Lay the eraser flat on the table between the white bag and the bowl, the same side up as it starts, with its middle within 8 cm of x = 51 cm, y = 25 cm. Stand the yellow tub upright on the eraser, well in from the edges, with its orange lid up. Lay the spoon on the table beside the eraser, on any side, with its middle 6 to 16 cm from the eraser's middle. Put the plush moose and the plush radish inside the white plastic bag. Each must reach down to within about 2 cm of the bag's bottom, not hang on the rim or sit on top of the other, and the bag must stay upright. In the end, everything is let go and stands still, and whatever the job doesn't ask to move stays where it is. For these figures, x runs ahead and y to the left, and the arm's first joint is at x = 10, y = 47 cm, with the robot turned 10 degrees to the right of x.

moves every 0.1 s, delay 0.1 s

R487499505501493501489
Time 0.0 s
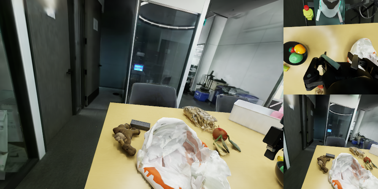C519 R625565319493599485400492495088e639468214

R475499511502485503489
R453497521504473505492
R436496529505464507500
R424495536505458508500
R420495539505455508500
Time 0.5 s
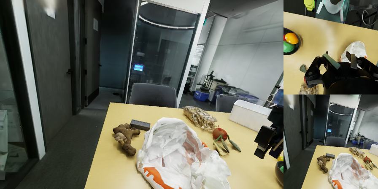C519 R610564324492599489408489464076e640466219

R419496541505453508500
R418497542505453508500
R418497543506452508500
R417497543506452507500
R417496544506452507500
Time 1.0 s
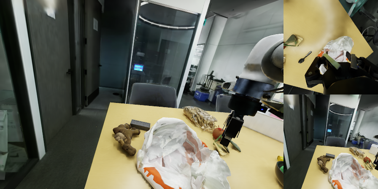C519 R581562335490599492445488417076e636464235

R416496544506453507500
R415496544507453507500
R415497544507452506500
R414497544508452506500
R413496544508452506500
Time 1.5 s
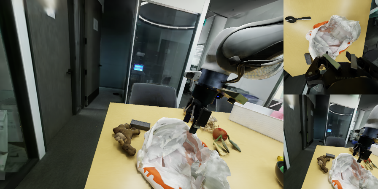C519 R551561347487599495503495400076e625466253

R411497546508452506500
R410498547509453505500
R413504546509453504500
R418509545510452503500
R428518541510452502500
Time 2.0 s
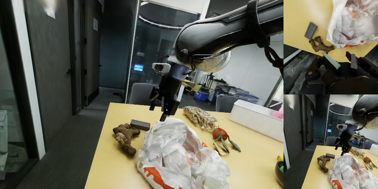C519 R520561358482598498558509419076e611474270

R437524537511452502500
R449532532511453501500
R458537528511453502500
R469537523511458502500
R477535519510463502500
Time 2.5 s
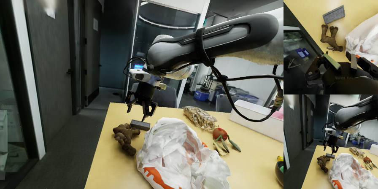C519 R503574366481598500593517466076e601485283

R486526515508473502500
R491517511506480502500
R494506509504488502500
R495500507503493502500
R495497506502496501500
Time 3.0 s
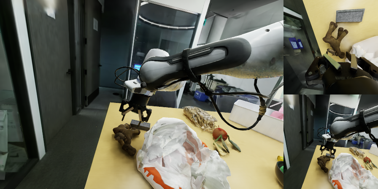C519 R500582368480598501597520489076e598490287

R496497506502497501500
R496497506502497501500
R496497506502497501500
R496498505
R497499504
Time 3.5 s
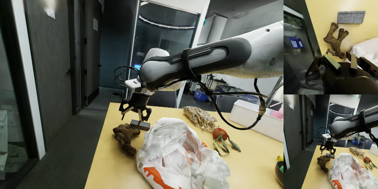C519 R500581368480598502598520492076e599490287

R498501503
R499501501
hold
hold
hold
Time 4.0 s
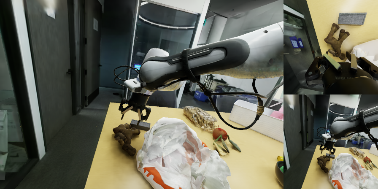C519 R499581369479598502598521493076e598491288

hold
R501512501500499500500
R502524502500497500500
R501538503500496500500
R501547502499495500500
R498549500499497500500
R496547499
R494538499
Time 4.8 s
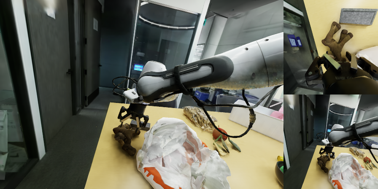C519 R499597371479598500598521497076e596497292

R494529498
R495520499
R496514499
R496507500
R497503500
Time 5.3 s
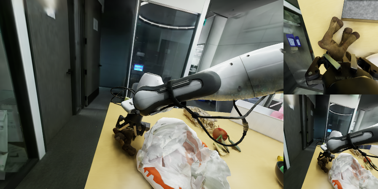C519 R497606370479598500598521497076e595501295

R497500500501500499460
R498500500501500499460
R498500499501500499460
R499501499500500499460
R500502499500500499460
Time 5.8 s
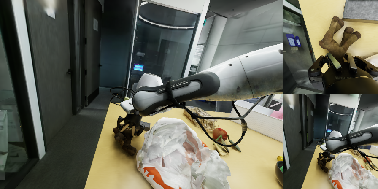C519 R496605370479598500598521498052e594502295

R501502499500500499460
R502502500500500499460
R502502500500501499460
R502501500
hold
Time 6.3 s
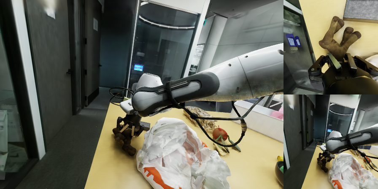C519 R496606370479598501598521499052e594502294

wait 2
R501486500
R501471499
R503445498
R506421496
R510411493499514501490
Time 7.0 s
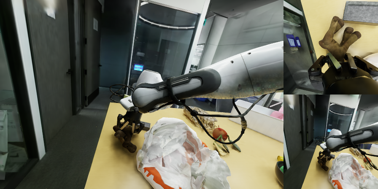C519 R497597372480598502598520498052e595499292

R513411489498527502490
R517418485496538504490
R522426482495543504490
R526432479495545505490
R528435478495546506490
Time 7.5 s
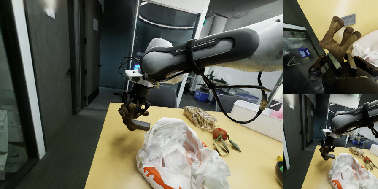C519 R499570373478597509589524462052e600488285

R532441476495546507490
R535446475495547508490
R540457474495547510490
R542465473495546511490
R546477472496546513490
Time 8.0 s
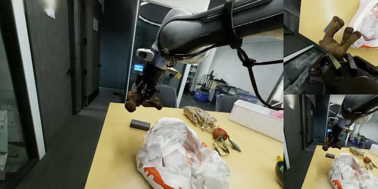C519 R510548370478596520544528415052e609475271

R549486472497546514490
R554498470497545515490
R558506468497545515490
R564516466497544516490
R569522465498544517490
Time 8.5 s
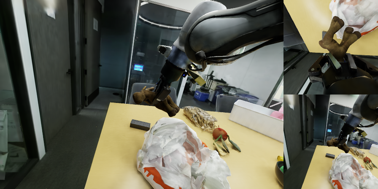C519 R527546365476593528485525404052e620468258

R572528465498543517490
R572532465499542517490
R560531468499536515490
R547528472500531514490
R531522478501520509490
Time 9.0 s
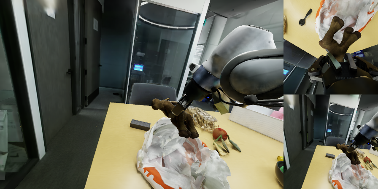C519 R548557358475590536436512425052e630464246

R520519484501511505490
R512511488502504502490
R507505492
R506500494
R505499494
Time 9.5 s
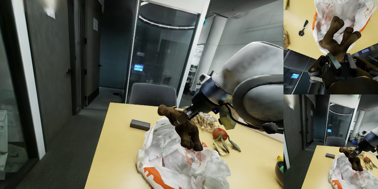C519 R552562356474589538429509430052e632464242

R505499494
R505499494
R505499494
R504499496
R503499497
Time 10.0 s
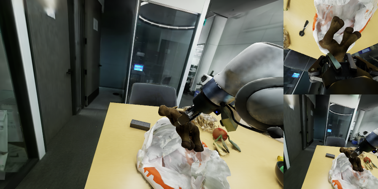C519 R553562355474588539429510431052e632464241

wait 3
R499501502
R499501502
R499501502
R499501502
R499501502
R499501502
R499501502
R499500502
R499500502
R499500502
R499499502
R499499502
hold
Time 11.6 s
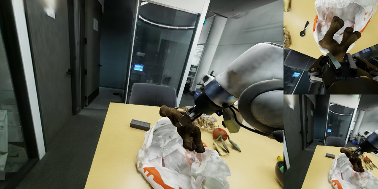C519 R553562354474588540429511431052e632464240

hold
hold
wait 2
R503511498505503502490
R506521496510505505490
R507534493510505506490
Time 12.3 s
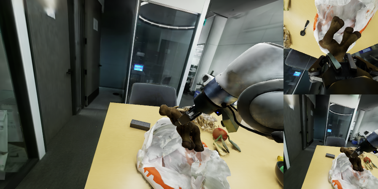C519 R553563356473585545427512433052e631464241

R507544488507504505490
R505546489503503502490
R502545492500503500490
R499540496498502497490
R497536499496502495490
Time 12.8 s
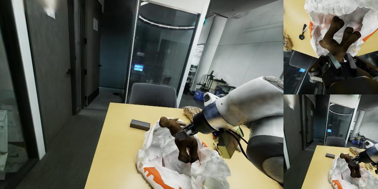C519 R556579353475583550425516436052e626465247

R494530503495501493490
R493527505494501491490
R492526507493501487490
R492527507492501485490
R491527507490500482490
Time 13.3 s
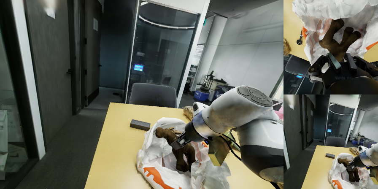C519 R555590354486588545426521436052e624467258

R489528506489499481490
R489523504490498484490
R489520503491497486490
R493514501494497491490
R496509499496497494490
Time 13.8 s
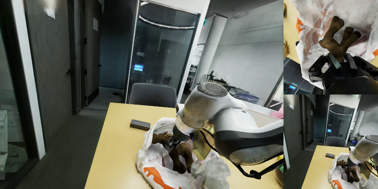C519 R552597357503593536429527435052e624470270

R498506497497497496522
R499505495498497496522
R500504494498497496522
R500504494498497496515
R500502495499498497506
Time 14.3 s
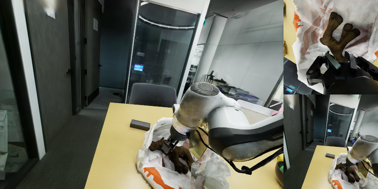C519 R552598357504594534431527433074e624472273

R500500497
hold
hold
hold
hold
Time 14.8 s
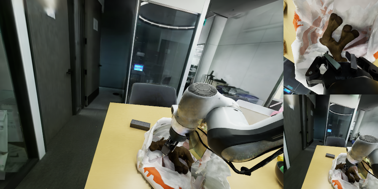C519 R552598356505594534432528432074e624471271

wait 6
R500487497
R500474495
R499450492
R501431490
R498419500501498498500
R495415509501496498500
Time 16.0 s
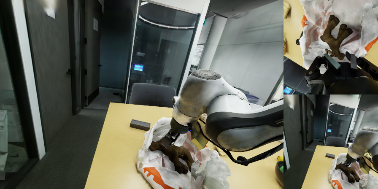C519 R549586354503595531431525432074e623469265

R486427531499490500500
R478442548495485502500
R470463564491481504500
R465479576488480507500
R461502583487478509500
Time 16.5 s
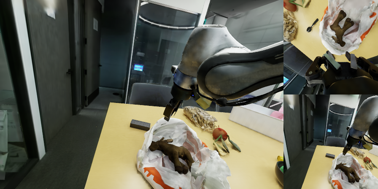C519 R542557367498596530445524420074e622470264

R458519587487476510500
R458541583488476510500
R459556578490476510500
R464568568492478509500
R469573559494481508500
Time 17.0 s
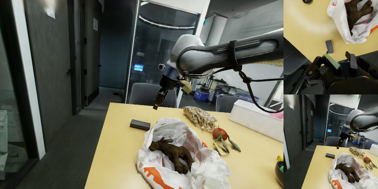C519 R529568392480597512471505405074e622488294

R475567548497485506500
R480558539499488505500
R486540530500491503500
R490526524501494502500
R494513519502496500500
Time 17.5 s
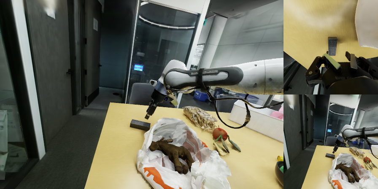C519 R522589402471596502486497401074e618508309

R497505515503498499500
R498502511503499498500
R500501509503500498500
R501502508503500498500
R501504508502500498500
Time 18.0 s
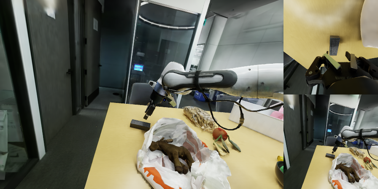C519 R521589404470595502488498401074e616512311

R501504507
R500504505
R500502503
hold
hold
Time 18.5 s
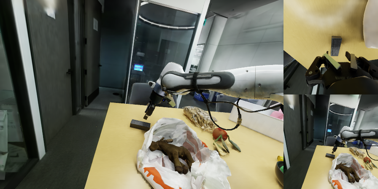C519 R521591406471596503488500401074e615513311

hold
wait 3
R498512499500501501500
R495524499501502502500
R491536499
R487544500501502502500
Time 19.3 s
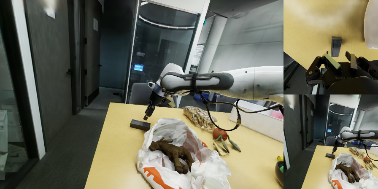C519 R521594406471596503488499401074e614515311

R486540501
R486534503501502502500
R488523505502503502500
R490515507502503502500
R493507508502503502500
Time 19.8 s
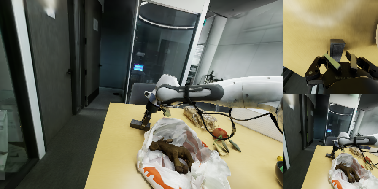C519 R518608404472596502489498401074e612520313

R494503507502503502500
R495500507502503502460
R496500506502503502460
R496500506502503502460
R496501505502503502460
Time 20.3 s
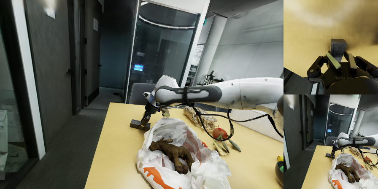C519 R517608405471596502488499401051e612521313

R496501504502502502460
R498502502501502501460
R499502500500501500460
R500502499500501500460
hold
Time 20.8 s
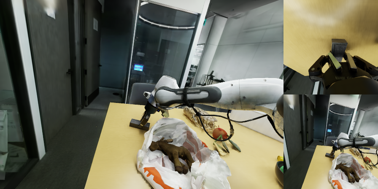C519 R516608407470595504486500401049e611522313

hold
R500501499
R500501498
R500487498
R501472499
R513448500
R525427501
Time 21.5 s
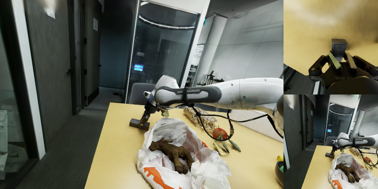C519 R516605408469595506485502401049e613519312

R550423500498499500490
R571428496496498499490
R587444488496496499490
R594457480496494499490
R595470468496493499490
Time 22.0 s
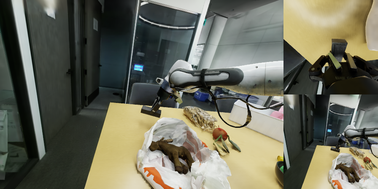C519 R538582414469595509483504402049e625506308

R593477458496493499490
R590482450496494499490
R587485446498494499490
R586488442499495499490
R585491440499495499490
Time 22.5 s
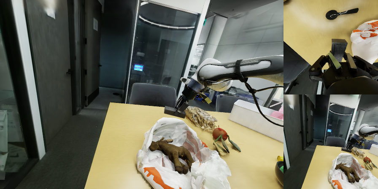C519 R573577406468595505486500401049e643490296

R585494439500495498490
R584495439500495498490
R582497439500495498490
R580499438500496498490
R577502437501496498490
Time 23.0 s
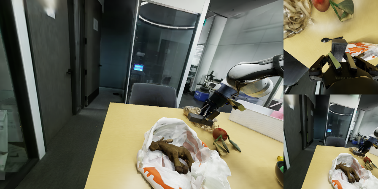C519 R606576390467594503488499401049e650476277

R575505435501496497490
R571511431500495497490
R567516427500495496490
R557523421499495497490
R550529418499495497490
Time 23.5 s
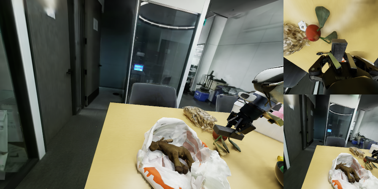C519 R635581371468595504489501401049e641467262

R540538422499495498490
R532546429499496499490
R518549452500496499490
R507550472501497500490
R498539488501497502490
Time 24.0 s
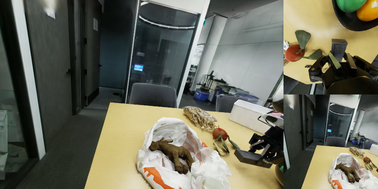C519 R649597349472596502490499400049e634466257

R494530496501496503490
R493521500501496503490
R493516501501496502490
R494510500500496502490
R494506499500496502490
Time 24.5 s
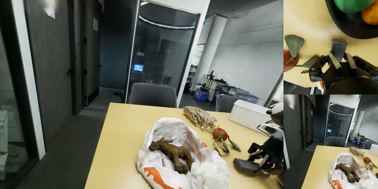C519 R649606348471596503491500400049e640467260

R494503499500497502523
R495501500500497501523
R495501500500497501523
R495501499500497501516
R495501499500498501507
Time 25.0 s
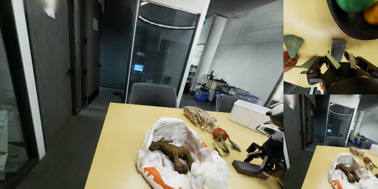C519 R649606348470595503491500400073e642467260

R496500499
hold
hold
hold
hold
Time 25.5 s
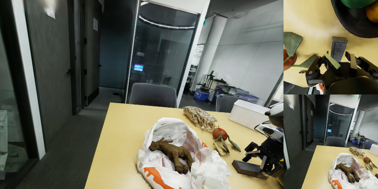C519 R648607348470595502493500400072e642467261

hold
hold
hold
hold
hold
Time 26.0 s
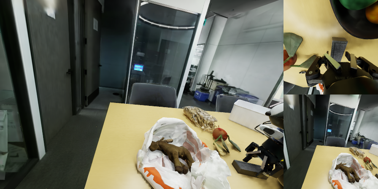C519 R648607348470595502493500400072e642467261

hold
hold
hold
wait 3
R501486501
R501472501
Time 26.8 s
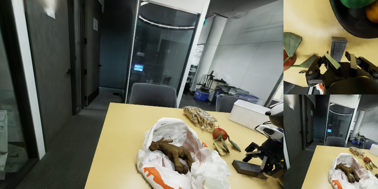C519 R647606348469595502493500400072e640467260

R502456511498505499516
R503445520497510496516
R503451530493522494512
R502462536490533492500
R501477541488540491500
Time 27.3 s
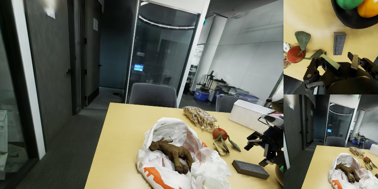C519 R647591355471596503477496403088e635466258

R500487545487543491500
R500492551488545493500
R500495558490546494500
R499497562492546495500
R499498563493547495500
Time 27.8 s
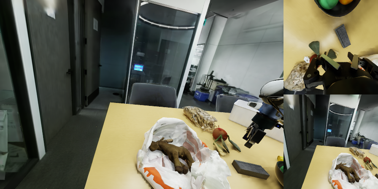C519 R647586370485599501430490429088e642468263

R499500562494547494500
R500500561494547494500
R500500559494546493500
R500499558495546492500
R501500553496540492500
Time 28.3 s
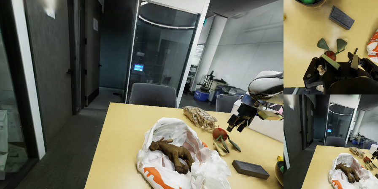C519 R645583389492600501402493479088e652475275

R502501547497535493500
R503503537498527494500
R504504529498520494500
R505504520499513495500
R504504514499508495500
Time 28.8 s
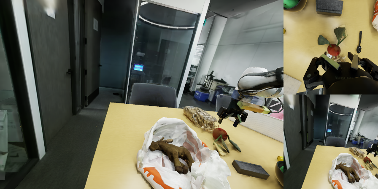C519 R645583399496600500400496509088e653480284

R504504510500505496500
R504504508500504496500
R503504507500503496500
R503504507500503496500
R502504506500503496500
